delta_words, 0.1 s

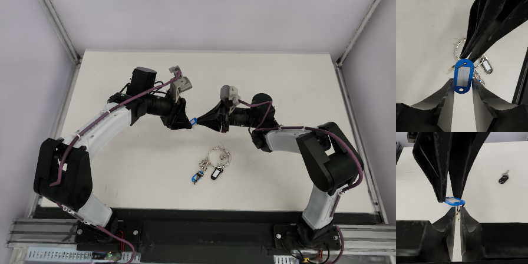R 6 779 491, -99 1 11, 11 1 99, 2. L -35 782 487, 84 53 14, 37 -35 -86, 22. Camera 956, 0 87 50, 100 0 0

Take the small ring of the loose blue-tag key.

R right 0 tipaway 11 tipright 1 close 2 L tipaway 0 close 6
